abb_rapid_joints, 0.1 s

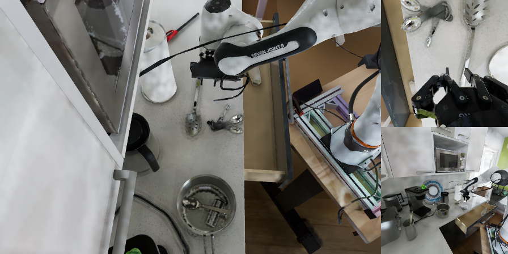R joints -35 11 -14 -118 7 130 71, 432 392 68, -1 4 -100, 56 83 3, 43. Camera -79 734 948, 39 -20 -90, -48 -88 -1
MoveAbsJ [-34.8,10.7,-14.2,-118.2,6.7,129.8,70.6], vmax, fine, tool0;
g_MoveTo 43.3;

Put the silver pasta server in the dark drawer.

MoveAbsJ [-30.9,16.6,-12.6,-109.9,5.5,126.2,79.4], vmax, fine, tool0;
g_MoveTo 38.4;
